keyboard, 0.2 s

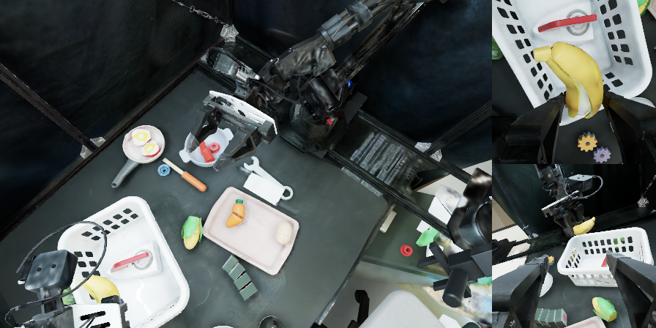R -69 415 192, -63 2 -78, -74 29 60, 59. L -237 525 -52, 3 97 25, 97 -9 22, 35. Camera 707, 0 92 39, 100 0 0

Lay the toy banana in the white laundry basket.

L> a2 f7 s4 k4 q5 j2 x11
